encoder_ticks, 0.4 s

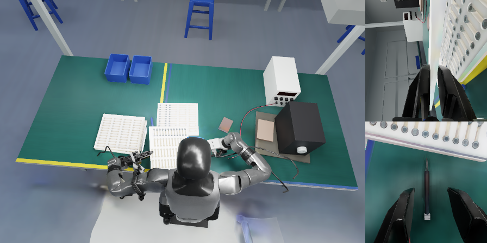R joints -41 -61 39 -18 8 25 72, 215 -110 61, -12 43 -90, 96 28 0, 39. L joints 13 66 6 17 94 -60 71, 172 210 76, 49 -85 -18, -4 18 -98, 8. Camera -188 42 1165, 46 2 -89, 9 -100 2
1577,1357,2495,1841,2137,2327,2867,39,2191,2804,2114,2245,3123,1362,2853,8

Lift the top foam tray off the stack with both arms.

1586,1363,2503,1870,2119,2311,2859,40,2180,2803,2095,2265,3146,1374,2866,0
